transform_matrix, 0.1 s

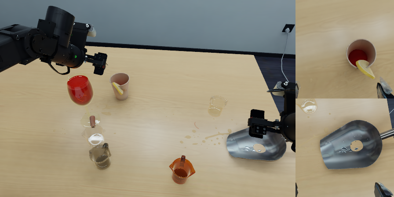R 269 -341 190, 50 -7 -86, -14 -99 0, 87. L 466 169 212, 67 -18 -72, -25 -97 1, 88. Camera -30 -55 605, 68 6 -74, 9 -100 0
right matrix: 0.856 -0.140 0.497 0.269 -0.120 -0.990 -0.072 -0.341 0.502 0.002 -0.865 0.190; gripper: 0.087
left matrix: 0.698 -0.246 0.673 0.466 -0.168 -0.969 -0.180 0.169 0.696 0.013 -0.717 0.212; gripper: 0.088

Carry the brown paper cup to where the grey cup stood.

right matrix: 0.857 -0.172 0.485 0.272 -0.152 -0.985 -0.081 -0.351 0.492 -0.005 -0.871 0.194; gripper: 0.088
left matrix: 0.740 -0.286 0.609 0.483 -0.216 -0.958 -0.188 0.145 0.637 0.008 -0.771 0.192
